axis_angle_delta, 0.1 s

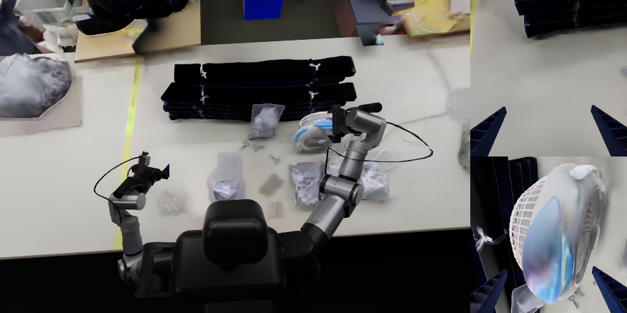R 555 -499 279, 48 -1 -88, -88 0 -48, 102. L 441 325 206, 79 -20 -58, -27 -96 -2, 103. Camera 20 -28 1292, 37 -2 -93, -6 -100 -1

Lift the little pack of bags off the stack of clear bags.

right position: 0.0 0.0 0.2; rotation: -0.35 -0.69 0.64 0.2; gripper: 10.3
